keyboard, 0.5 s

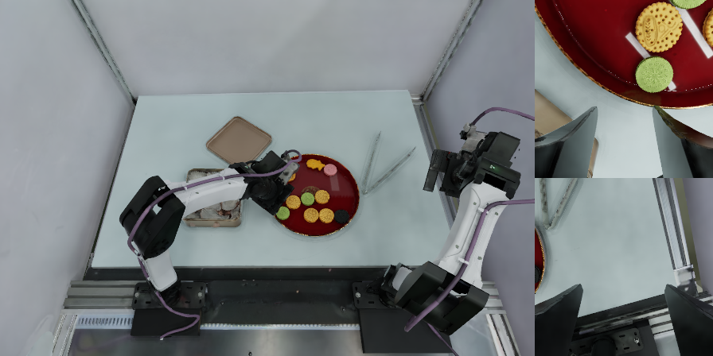R 431 741 395, 17 83 54, 96 -1 -29, 85. L -21 900 440, 29 91 31, 75 -1 -66, 56. Camera 967, -3 86 51, 100 3 0

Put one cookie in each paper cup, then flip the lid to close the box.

R> e1 L> d20 f14 s3 e4 j1 x1
